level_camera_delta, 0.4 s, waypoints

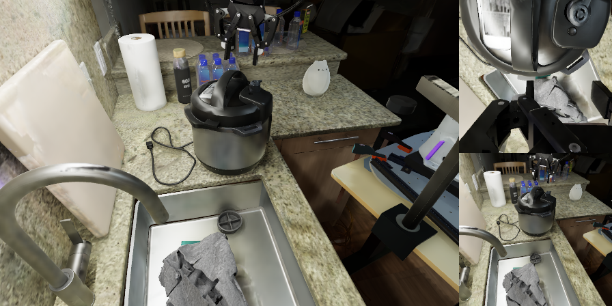R 27 203 587, -12 99 -8, 94 8 -32, 60. Camera 555, 0 64 77, 100 1 0

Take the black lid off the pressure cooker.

R490484592501531488500
